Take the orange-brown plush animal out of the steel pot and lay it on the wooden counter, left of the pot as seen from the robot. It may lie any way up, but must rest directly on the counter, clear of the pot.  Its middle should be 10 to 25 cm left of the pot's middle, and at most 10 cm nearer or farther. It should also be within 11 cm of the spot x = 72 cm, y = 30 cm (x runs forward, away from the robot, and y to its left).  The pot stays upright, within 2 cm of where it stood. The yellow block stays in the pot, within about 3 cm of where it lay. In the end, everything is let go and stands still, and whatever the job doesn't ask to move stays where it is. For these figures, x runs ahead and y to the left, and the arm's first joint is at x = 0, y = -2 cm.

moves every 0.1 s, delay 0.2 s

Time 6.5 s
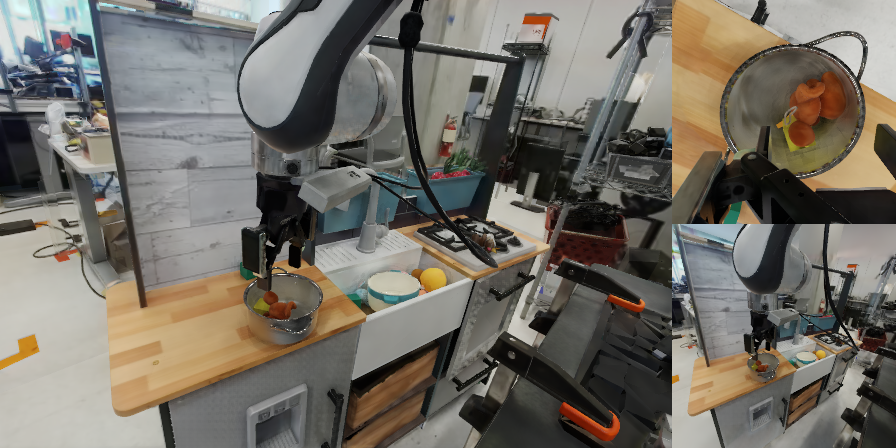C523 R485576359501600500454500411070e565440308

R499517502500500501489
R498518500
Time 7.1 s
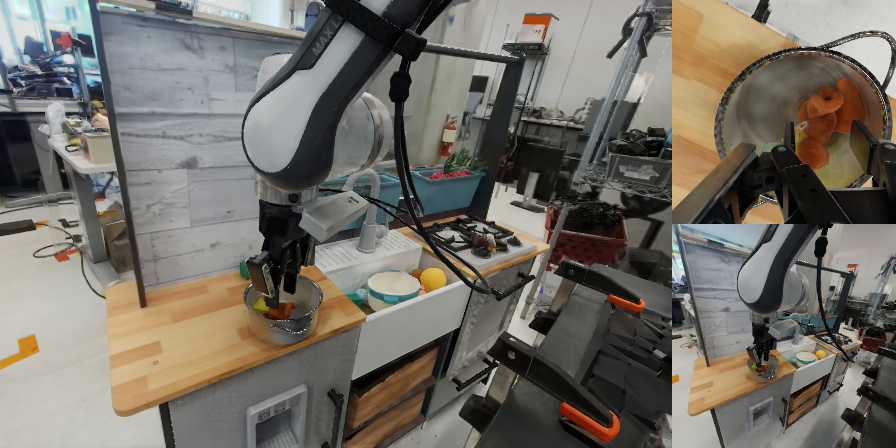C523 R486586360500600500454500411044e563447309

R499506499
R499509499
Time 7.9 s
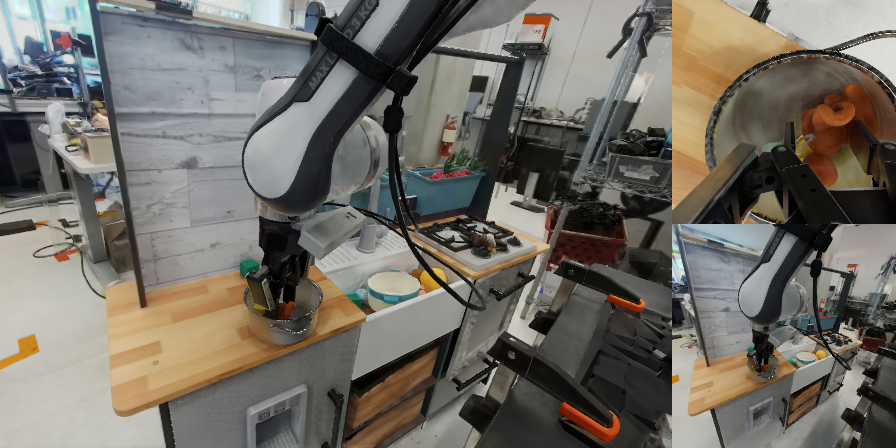C523 R485591360500600500455500411043e562452310

R500501500500500500470
R500501500500500500480
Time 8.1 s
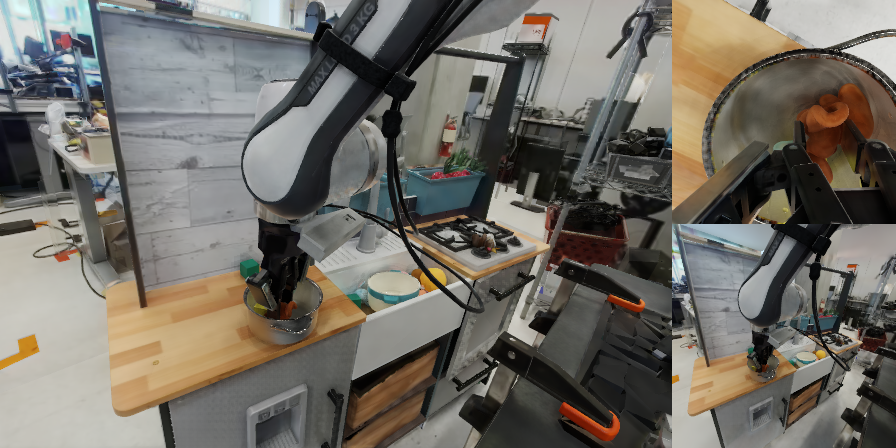C523 R485592360500600500455500411031e562453310

R500501500500500500482
R500501500500500500482
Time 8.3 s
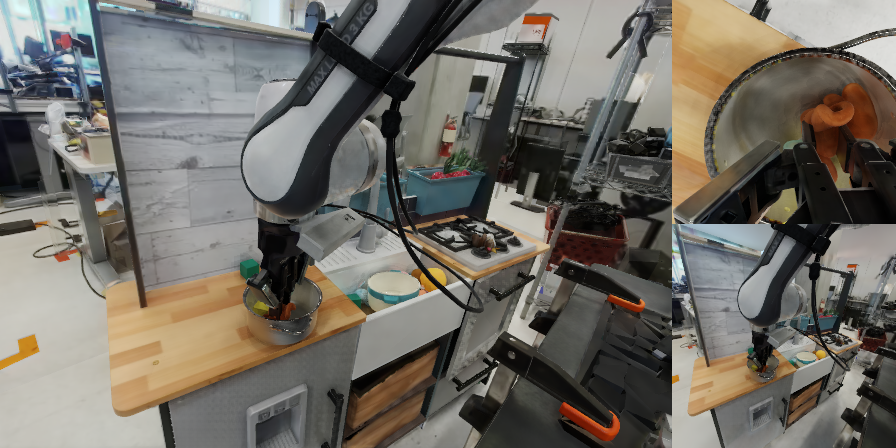C523 R485592360500600500455500411019e562453310

R500493500500500500482
R500484500
R500468500
R501459499
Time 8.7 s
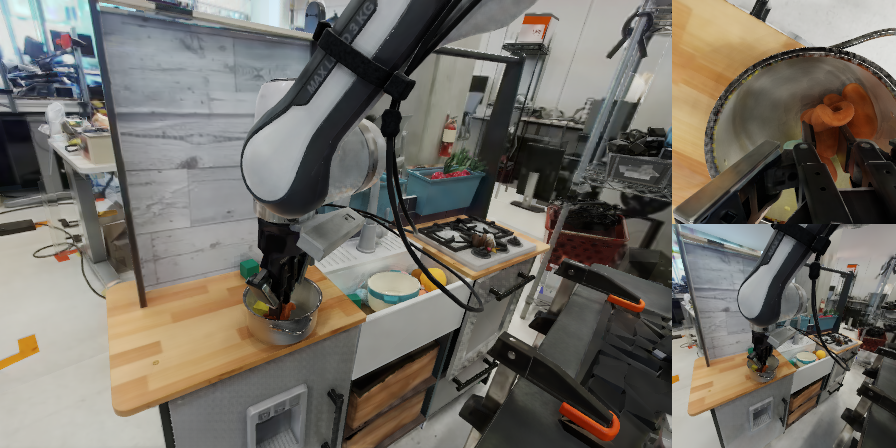C523 R485591360500600500455500411019e562452310

R501457498
R500460497
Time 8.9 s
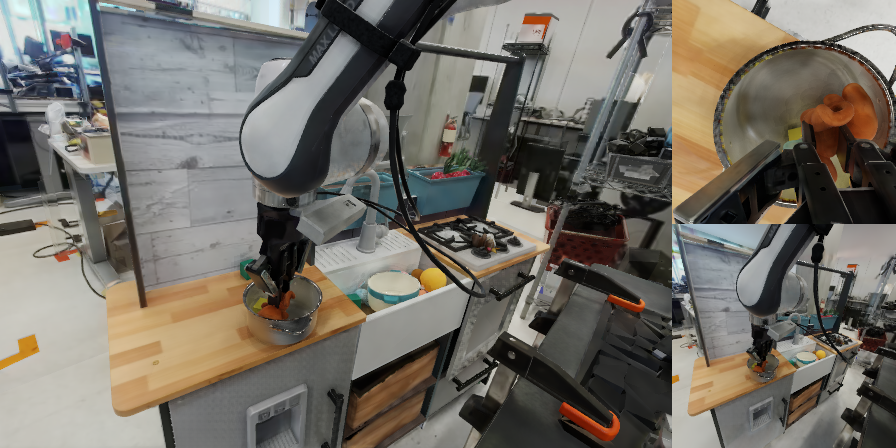C523 R484584360500600500455500411019e563447309

R490471492501500501490
R481480488
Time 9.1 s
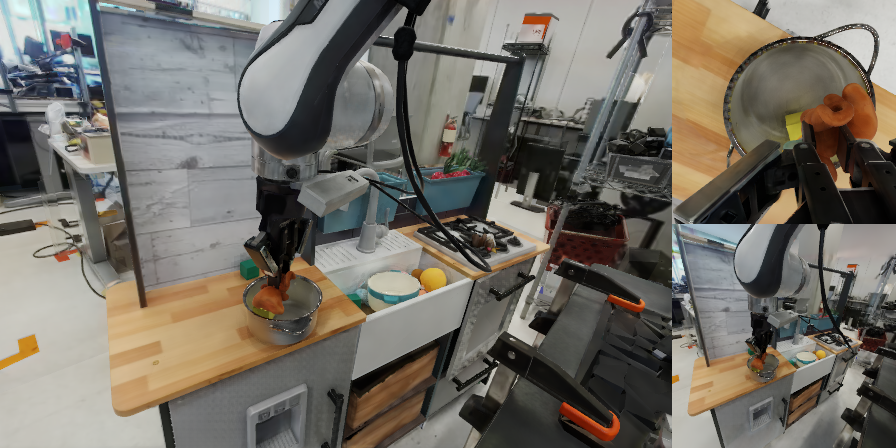C523 R484575360500600500455500411019e565440308

R475491484501500501490
R473495485501500501490
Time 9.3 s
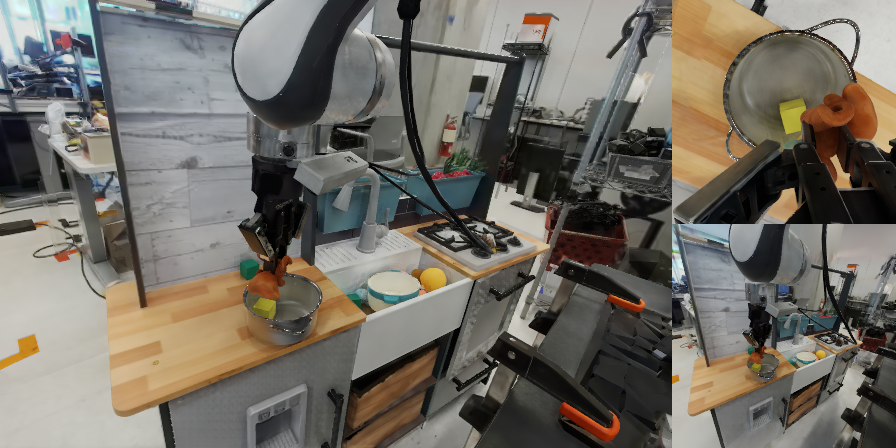C523 R482569358499600500455500411019e565437307

R473498487501501502490
R473501486
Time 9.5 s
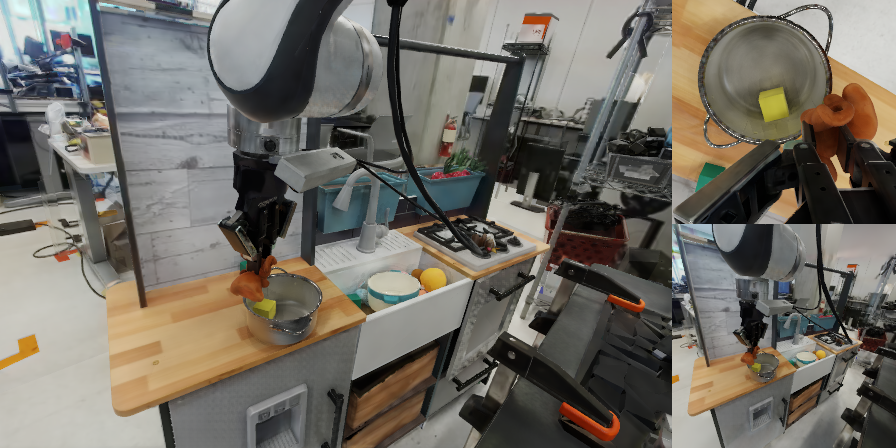C523 R476568355498600501455500411019e564438305

R472505485501500502490
R472506486
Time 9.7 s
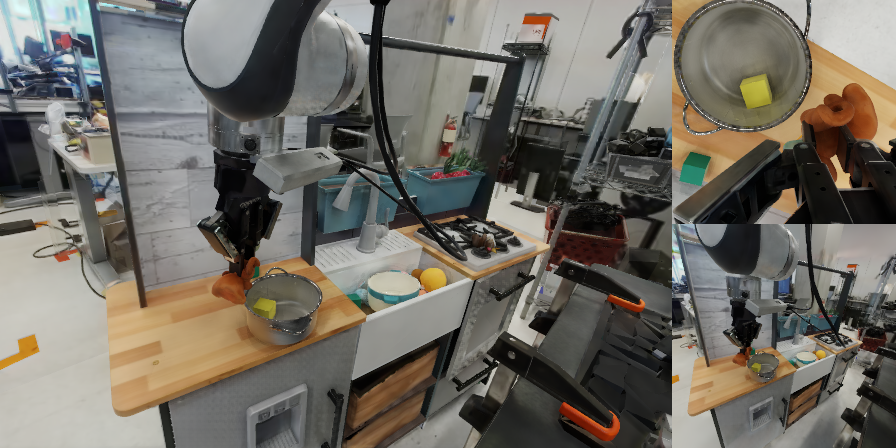C523 R471568352496600501455499411019e562440303

R474510487501500502490
R474512487
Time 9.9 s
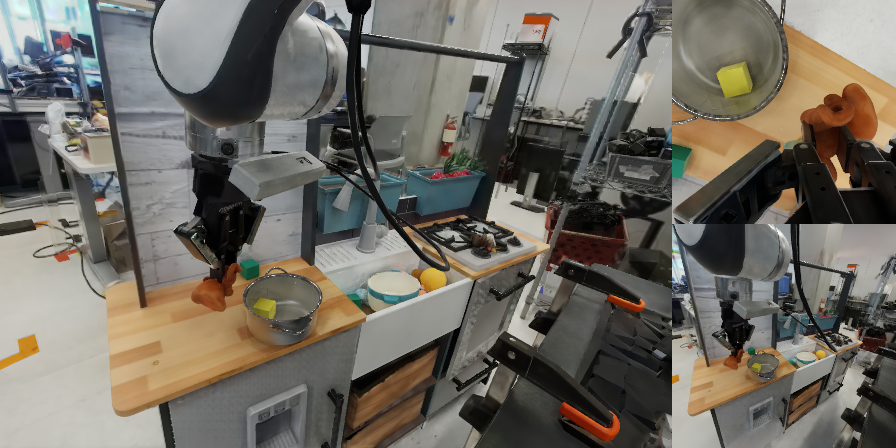C523 R465569348495600502455499411019e560444302

R476516488501500501490
R478519489501500501490
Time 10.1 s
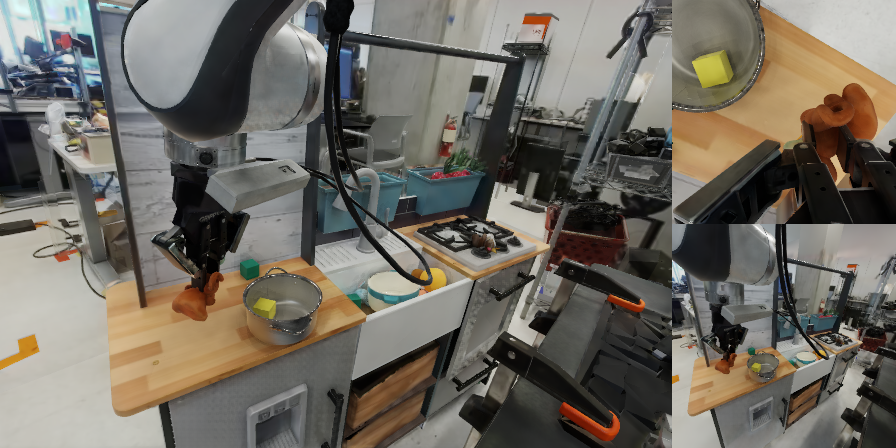C523 R460571345494600502455499411019e559448300

R487524495
R494524500
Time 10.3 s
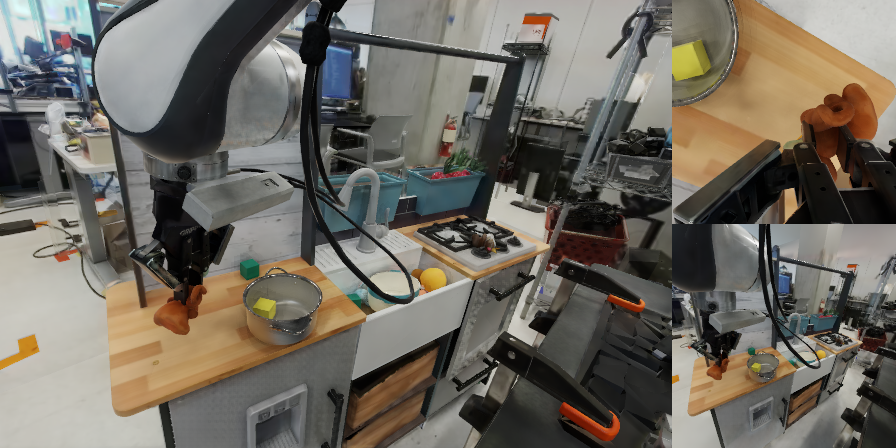C523 R456574343493600502455499411019e557453300

R498518502
R498512501
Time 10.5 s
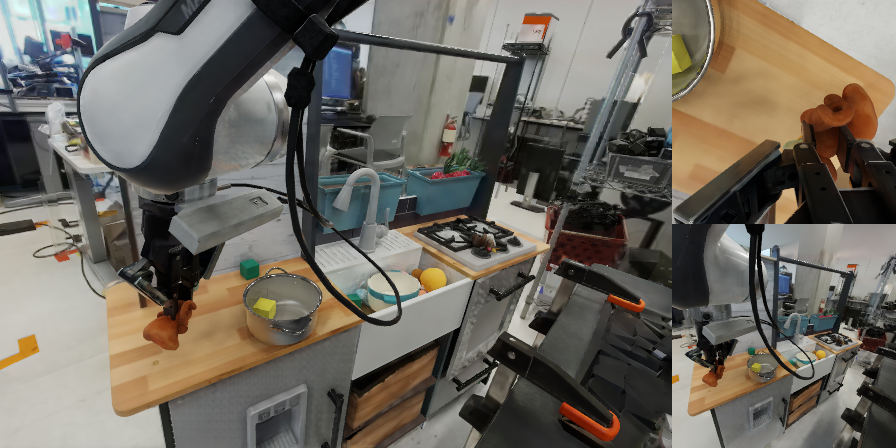C523 R453580341492600503455499411019e556461299

R499511500
R499511500
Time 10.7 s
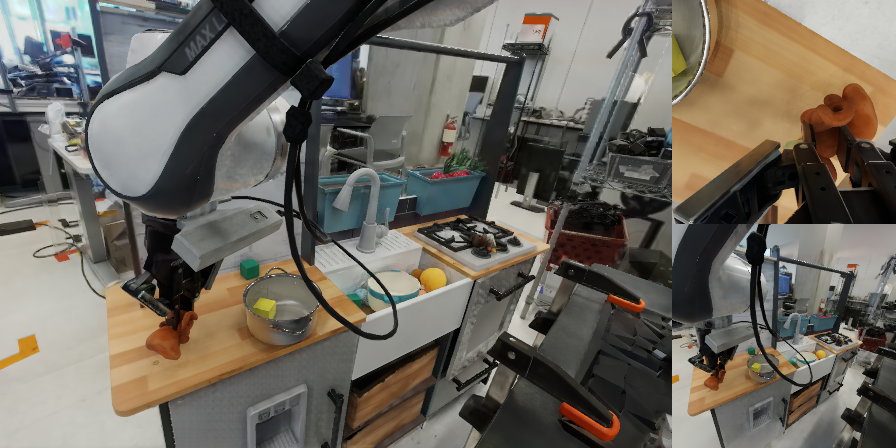C523 R453584342492600503455499411019e556465299

R498509501
R498506501
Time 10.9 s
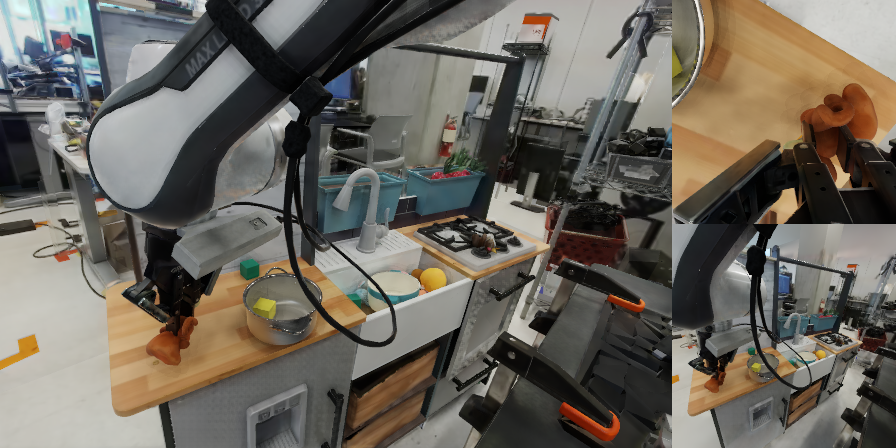C523 R453587341492600503455499411019e556467299

R499505500
R500507500
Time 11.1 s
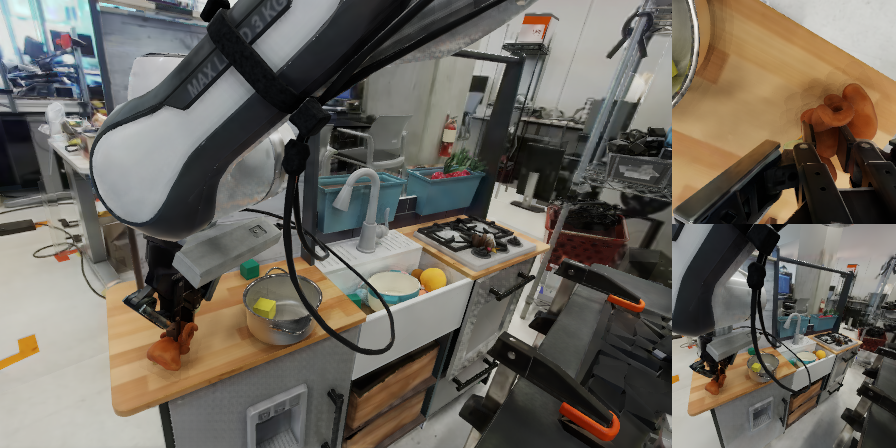C523 R453588341492600503455499411019e556470299

R499504500
R498503501
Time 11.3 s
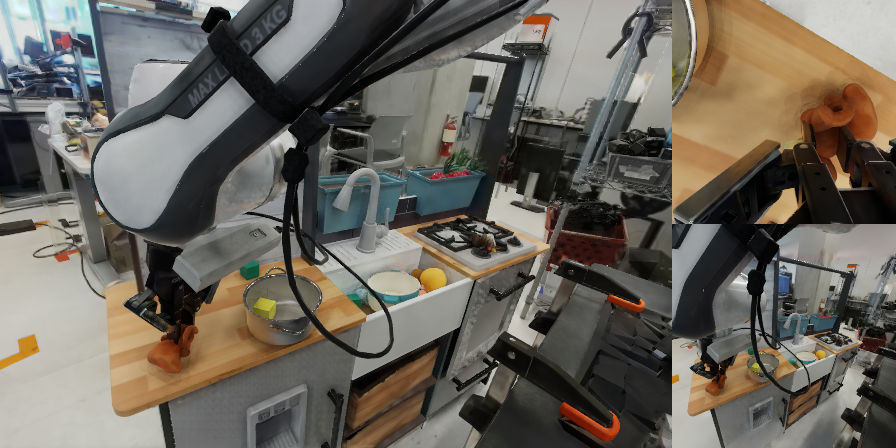C523 R453590341493600503455499411019e556471300

R499503501
hold
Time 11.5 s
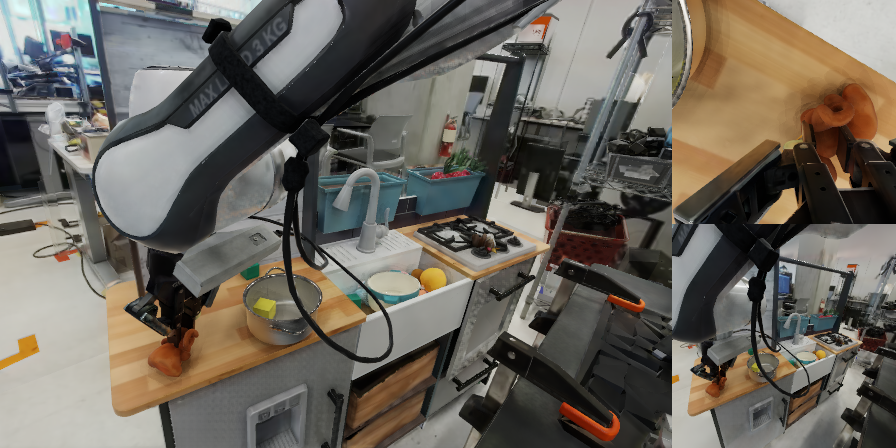C523 R453591341492600503455499411019e556472299

hold
hold
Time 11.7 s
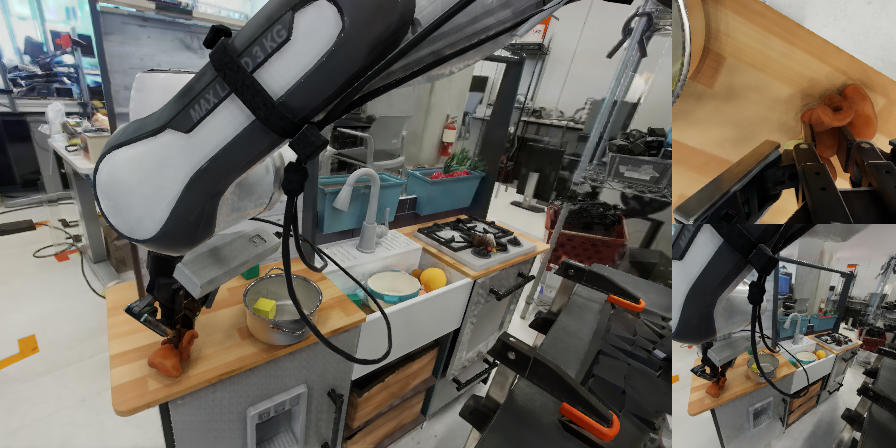C523 R453592341492600503455499411019e557473300

hold
hold
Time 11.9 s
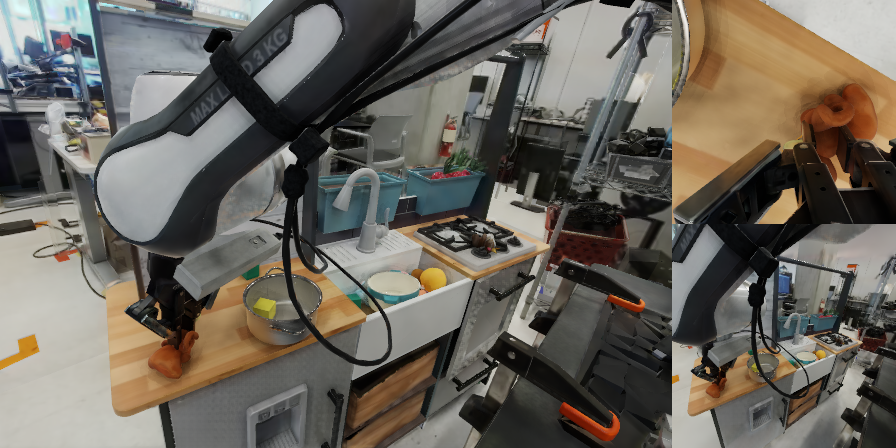C523 R453592342492600503455499411019e557474300

R500498500500500500521
R500497500500500500521
R500492500500500500521
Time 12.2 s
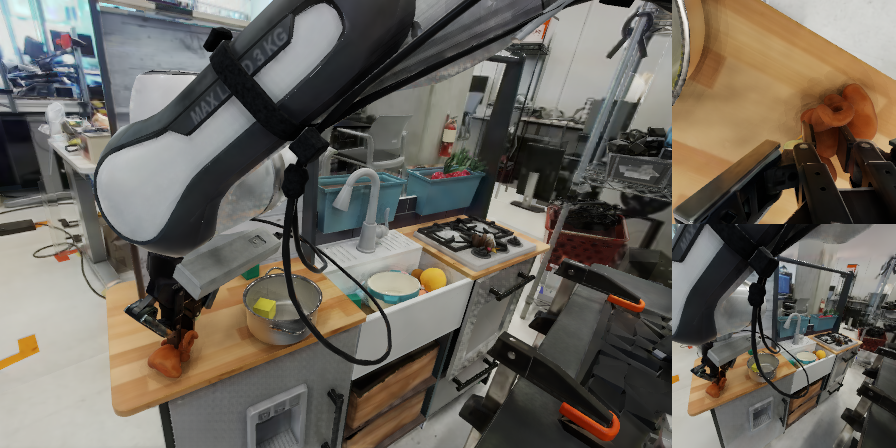C523 R452592342492600503455499411019e557474300

R501489500500500500512
R501477499500500500518
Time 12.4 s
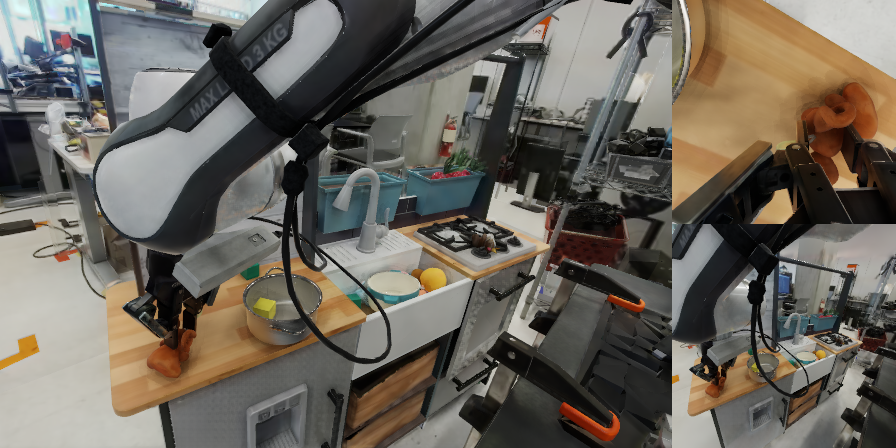C523 R452591342492600503455499411027e557473300

R501468499500500500515
R505456497500500500540
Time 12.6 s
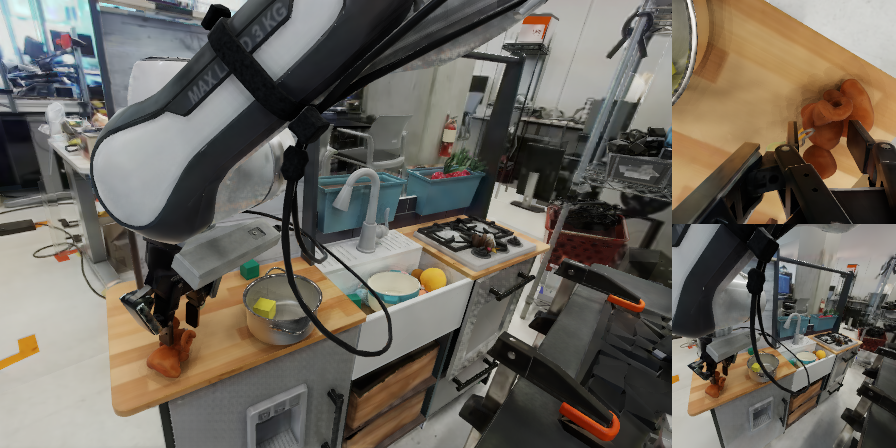C523 R452588342492600503455499411041e556469300

R510451495500500500537
R515457493500500500534
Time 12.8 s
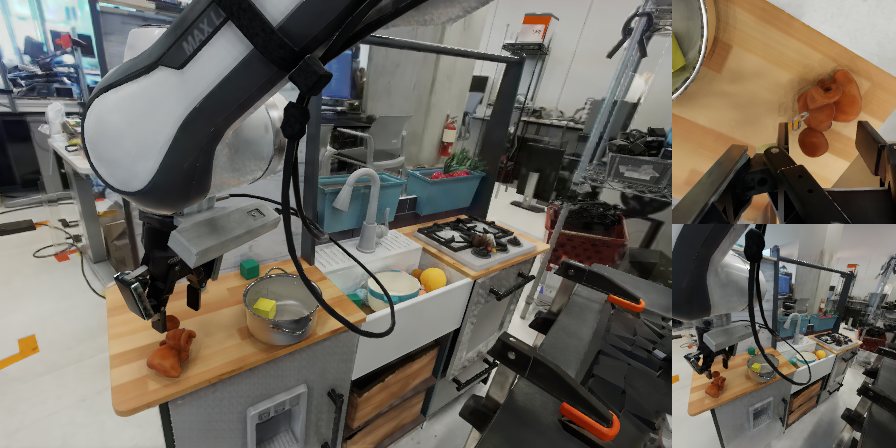C523 R452580342492600503455499411053e556462299

R516464492501500500526
R511485496501500500517
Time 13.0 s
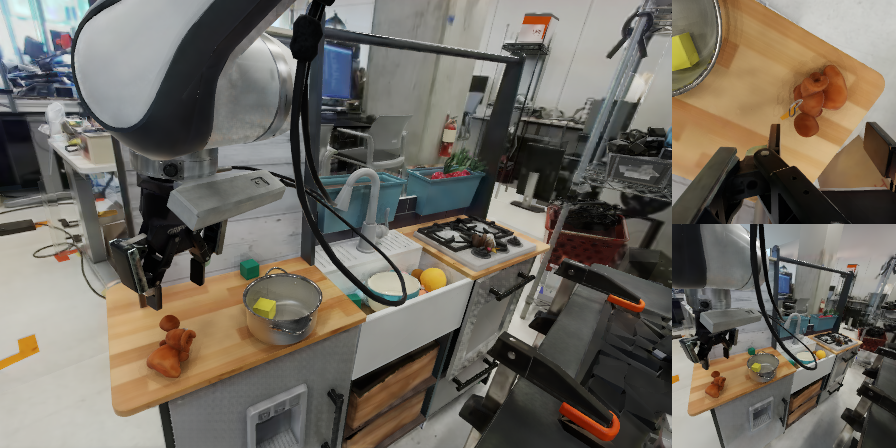C523 R453572341492600503455499411063e557454299

R505497499501500500507
R500504502
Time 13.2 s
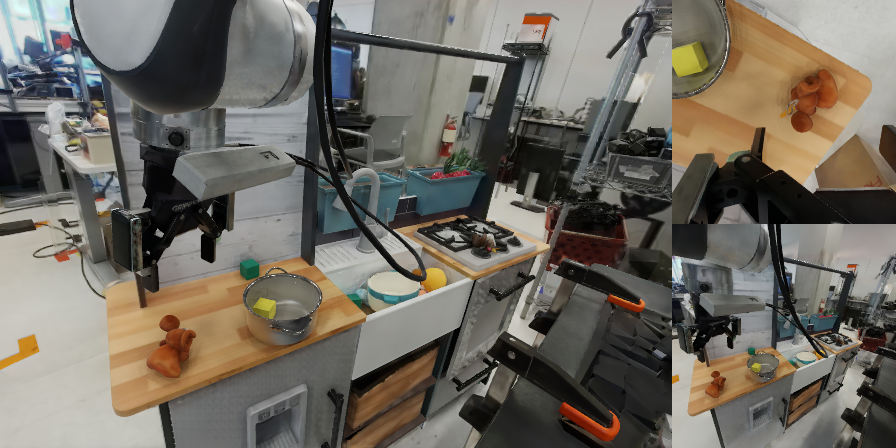C523 R457563339492600503455499411085e559443297

R499502502
hold
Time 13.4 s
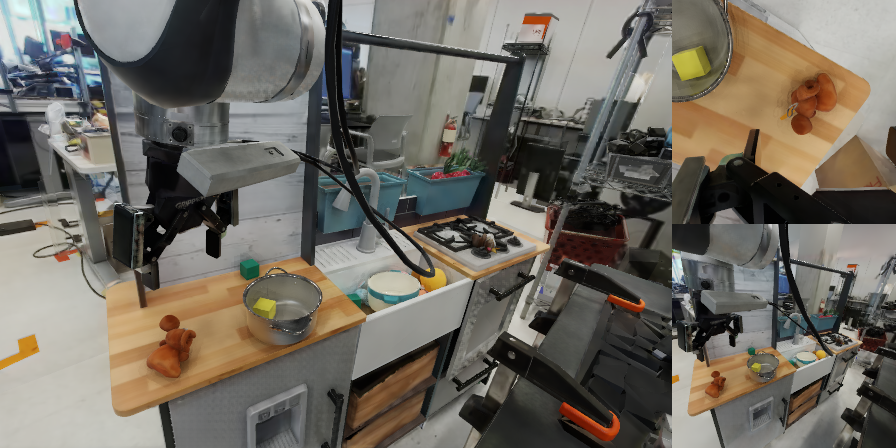C523 R458563339492600503455499411089e559441297

hold
hold
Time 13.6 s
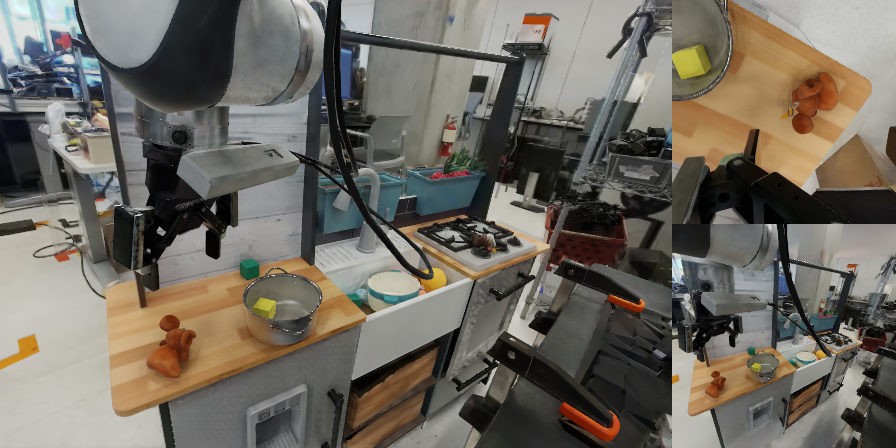C523 R457564339492600503455499411089e559442297

hold
hold
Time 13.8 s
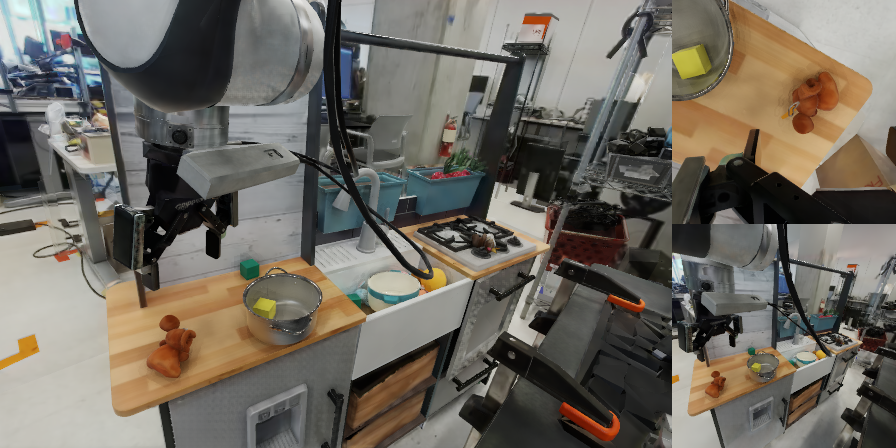C523 R457564339492600504455500411089e559442297

hold
hold
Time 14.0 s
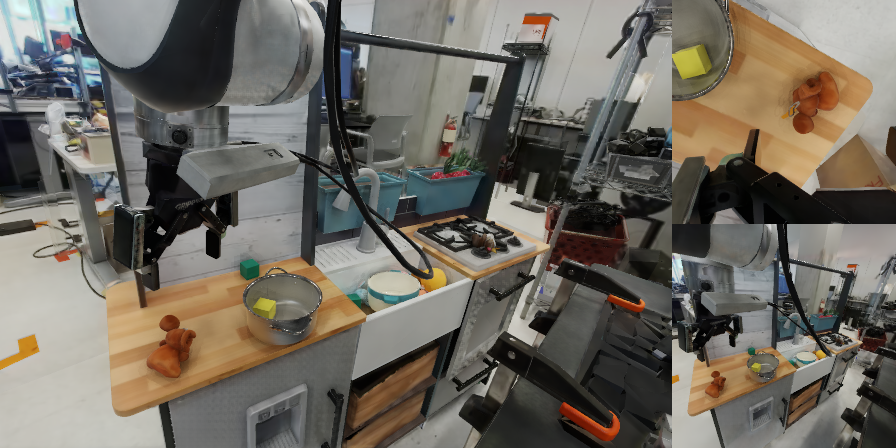C523 R457564339492600504455500411089e559442297

hold
hold
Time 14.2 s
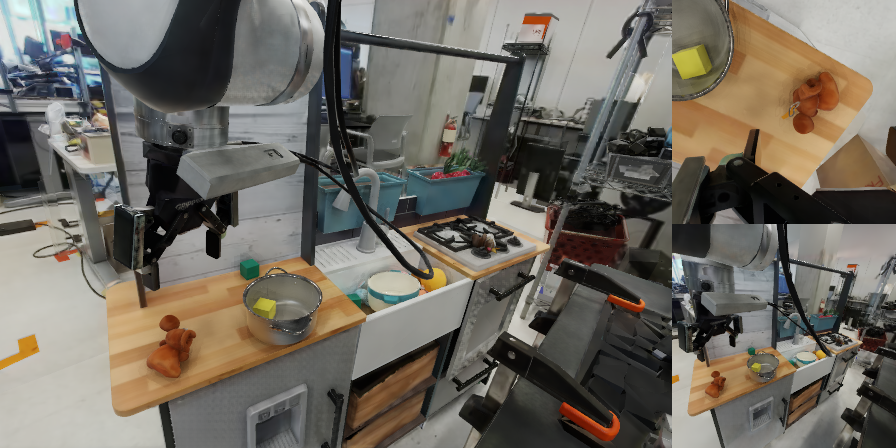C523 R457564339492600504455500411089e559442297

hold
hold
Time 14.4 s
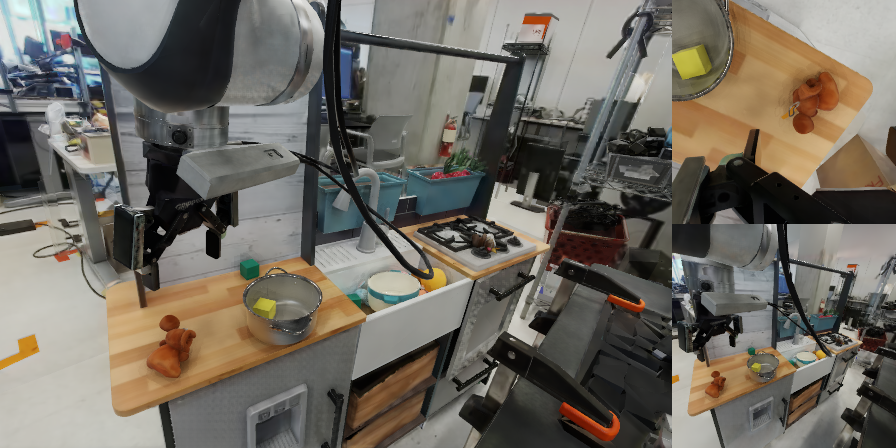C523 R457564339492600504455500411089e559442297

hold
hold
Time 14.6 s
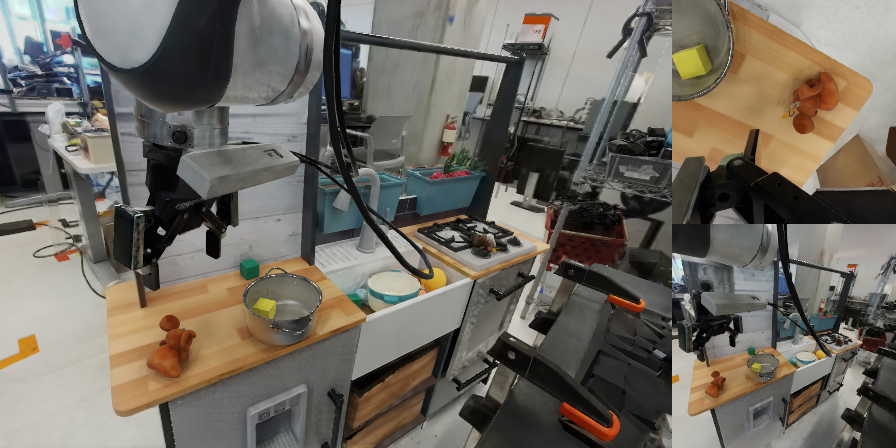C523 R457564339492600504455500411089e559442297

hold
hold
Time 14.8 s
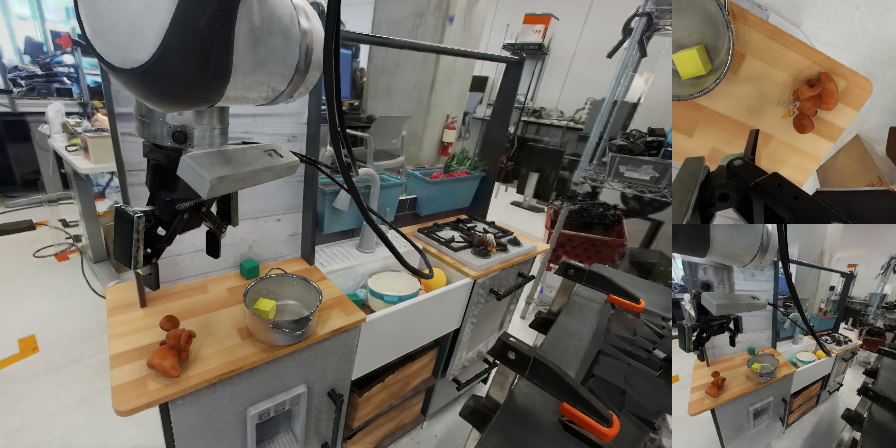C523 R457564339492600504455500411089e559442297

done
